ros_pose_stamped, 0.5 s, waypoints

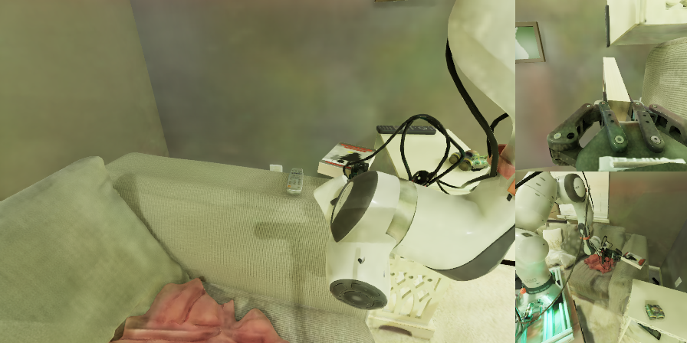R 578 23 68, 58 -81 -6, 1 8 -100, 31. Camera 288 502 391, 71 -48 -51, -58 -81 -5
pose: {position: {x: 0.5784, y: 0.0233, z: 0.0676}, orientation: {x: -0.201, y: 0.699, z: -0.647, w: 0.229}}
gripper: {position: 0.0312}

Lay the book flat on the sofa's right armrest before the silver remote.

pose: {position: {x: 0.5888, y: 0.0466, z: -0.0024}, orientation: {x: -0.195, y: 0.701, z: -0.656, w: 0.201}}
gripper: {position: 0.0002}
